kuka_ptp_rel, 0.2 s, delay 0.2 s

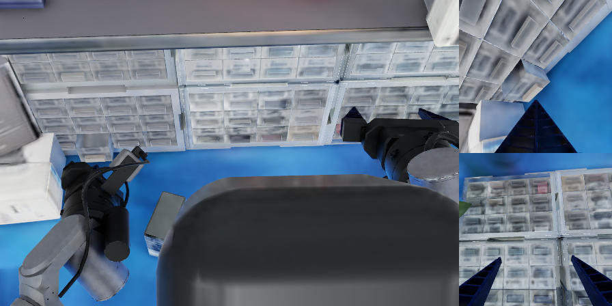R joints -86 -80 98 -130 170 -65 21, 508 -252 240, 83 -6 -56, 7 100 0, 103. L joints -22 30 -30 -89 -22 45 77, 547 247 48, 87 9 -48, -32 -64 -69, 0. Camera -24 21 944, 55 -2 -83, -4 -100 0

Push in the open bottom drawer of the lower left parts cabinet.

R: GRIP(103.4)
L: PTP_REL {A1 -2.83, A2 -0.72, A3 0.04, A4 4.48, A5 0.65, A6 -1.82, A7 -0.02}
